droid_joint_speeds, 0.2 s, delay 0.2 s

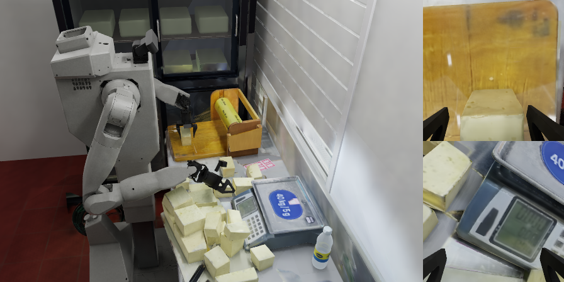R joints 26 -10 0 128 30 -46 27, 437 -237 134, 76 3 -64, 34 -87 36, 89. L joints -29 63 -5 -126 -16 29 67, 296 293 92, 0 -26 -97, -100 1 0, 74. Camera 167 -1532 1306, 12 82 -56, 99 -15 0

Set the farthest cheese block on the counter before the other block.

[0.00, 0.00, 0.00, 0.00, 0.00, 0.00, 0.00, 0.01, -0.16, 0.01, 0.16, 0.09, 0.03, -0.16, -0.04, 0.17]
